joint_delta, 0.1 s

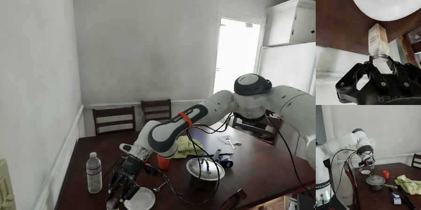R joints -44 69 63 -111 -21 153 -76, 596 287 105, -1 71 -70, -100 -1 1, 43. Camera 179 566 581, 61 -77 -22, -78 -62 3

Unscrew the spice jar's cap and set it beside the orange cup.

R493483511494503491511460
